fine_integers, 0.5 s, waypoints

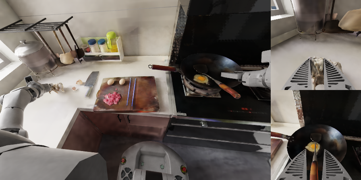R 509 -349 257, 78 13 -61, 17 -99 0, 54. L 519 834 85, 67 49 -56, 59 -81 0, 40. Base. Head 9 51. Camera 46 33 663, 63 15 -77, 13 -99 -9
50882,-34855,25733,-27479,-2353,-13460,5360,51921,83442,8529,-24196,-7880,-12855,3969,0,0,0,1518,8835

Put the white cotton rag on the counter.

50919,-34904,25783,-27478,-2344,-13507,5524,52061,83448,7149,-24285,-7852,-12790,3401,-18,7,8,1524,8789
